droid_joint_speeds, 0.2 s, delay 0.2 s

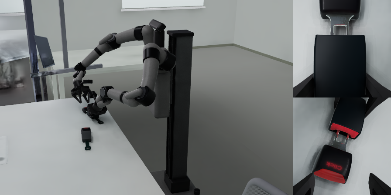R joints -70 42 -95 -56 27 -55 -55, 455 -167 66, -19 65 -74, 81 53 25, 58. L joints -32 42 -61 -122 29 45 -14, 412 -50 19, 19 -62 -76, -96 -29 1, 48. Torso joints 520. Base. Camera 610 1873 825, -25 -91 -34, -97 26 0

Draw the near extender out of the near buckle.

[-0.08, 0.07, -0.11, -0.19, 0.45, 0.67, -0.20, 0.15, 0.00, 0.00, 0.00, 0.00, 0.00, 0.00, 0.00, 0.95, 0.000, 0.000, 0.000, 0.00]
